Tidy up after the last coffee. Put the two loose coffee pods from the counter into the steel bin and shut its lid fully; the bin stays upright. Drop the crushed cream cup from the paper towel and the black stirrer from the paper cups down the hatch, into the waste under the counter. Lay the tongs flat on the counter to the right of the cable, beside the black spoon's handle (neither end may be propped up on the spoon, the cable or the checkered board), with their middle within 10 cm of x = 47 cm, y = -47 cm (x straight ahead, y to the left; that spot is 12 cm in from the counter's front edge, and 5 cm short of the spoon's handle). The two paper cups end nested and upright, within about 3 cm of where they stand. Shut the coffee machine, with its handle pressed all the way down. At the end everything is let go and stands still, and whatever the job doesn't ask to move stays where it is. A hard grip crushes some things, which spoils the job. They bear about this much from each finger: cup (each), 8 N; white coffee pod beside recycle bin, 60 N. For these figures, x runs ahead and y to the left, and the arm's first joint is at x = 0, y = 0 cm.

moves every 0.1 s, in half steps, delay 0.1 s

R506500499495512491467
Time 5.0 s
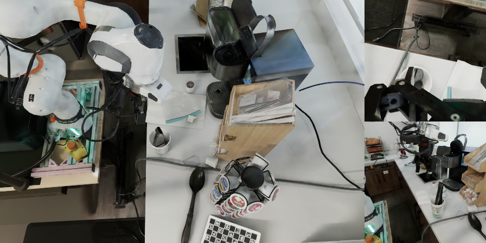C563 R458681343476597497476497597088e360604371

R511502498492522482467
R515502498487532473471
R511502498485538467481
R505500497482540464492
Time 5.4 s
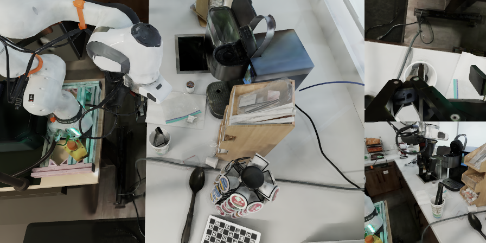C563 R462681343482598496485501599059e358604372

R502500496481540463500
R501500495481540463500
R501502495481542463500
R503502494481542463500
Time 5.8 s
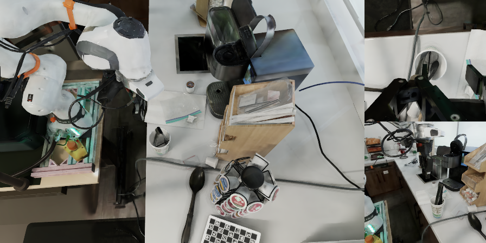C563 R465681343497600491506509599055e350605374

R502502492479542464500
R502502492480542465500
R502502492480542465500
R504500491482542464500
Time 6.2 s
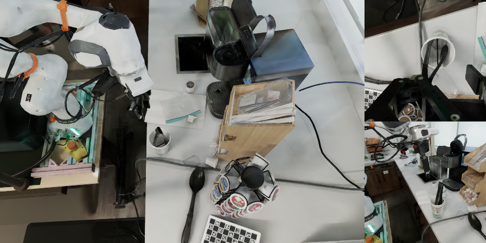C563 R467682343511598482528515595055e343607377

R504500491481540463500
R503500489479540464500
R500500488479542464500
R500500488480542465500
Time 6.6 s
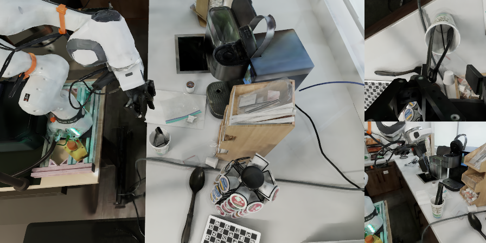C563 R470682342522593470549516586055e339609382

R502498487480542465500
R504498486480542465500
R504498486479542464500
R504498486480540465500
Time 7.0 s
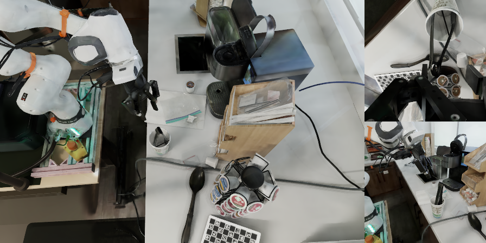C563 R472683342529586458568513572055e337611389

R504496486480540465500
R503494485481538467500
R503494485482534469500
R501494486485528474500
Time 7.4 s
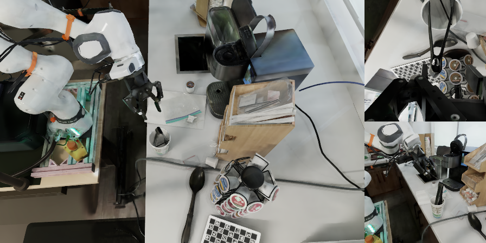C563 R474683341532577445582506557055e338612397

R499494487487524477500
R496492486489516485500
R495490487492510491500
R494490490494506494500
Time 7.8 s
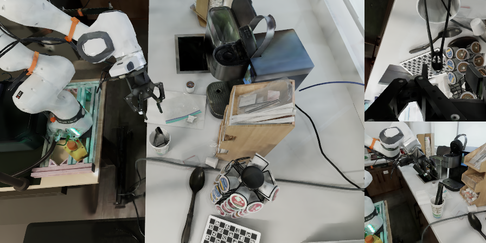C563 R475684341533572439588500547055e340613402

R494490490494502494500
R495490491494502497500
R495492491494502497500
R495494491
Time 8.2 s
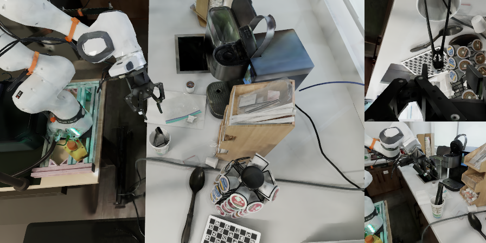C563 R475683340533571437589500546055e340613403

R497496495
R498498497
hold
hold
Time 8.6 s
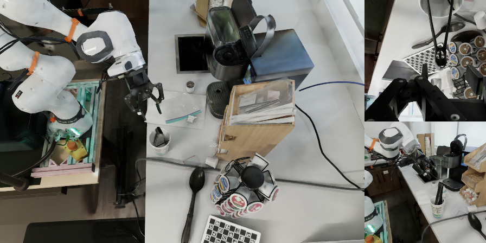C563 R474682339533569436589500545055e339614405

hold
hold
R511512482
R520522463
R528536452
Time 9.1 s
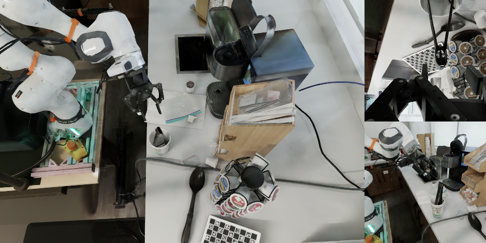C563 R475682338534568435589500546055e340614405

R532550447
R532552456
R529548467
R526538478
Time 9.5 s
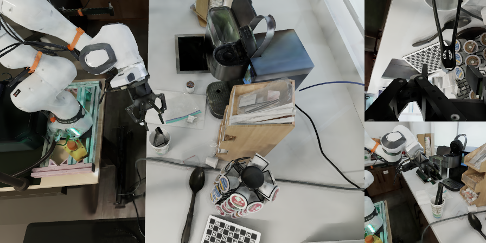C563 R477687331534568435589500545055e347612405

R523526484
R520514491
R519506496
R516502500
